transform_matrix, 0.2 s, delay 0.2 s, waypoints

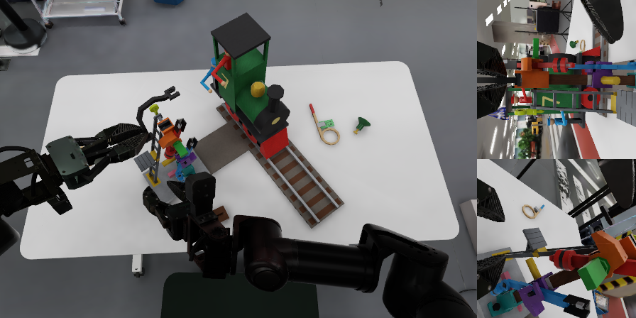R 385 186 155, 65 59 -47, 40 -80 -45, 44. L 452 192 301, 58 -77 -28, 80 60 0, 8. Camera 161 -12 856, 39 1 -92, 0 -100 -1
right matrix: 0.648 0.396 0.650 0.385 -0.107 -0.798 0.593 0.186 0.754 -0.454 -0.475 0.155; gripper: 0.044
left matrix: -0.171 0.800 0.576 0.452 0.220 0.601 -0.769 0.192 -0.960 -0.004 -0.279 0.301; gripper: 0.008

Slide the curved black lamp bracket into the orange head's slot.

right matrix: 0.593 0.418 0.688 0.388 -0.088 -0.815 0.572 0.184 0.800 -0.400 -0.447 0.153; gripper: 0.045
left matrix: -0.152 0.804 0.575 0.458 0.218 0.595 -0.774 0.182 -0.964 0.007 -0.265 0.304; gripper: 0.000
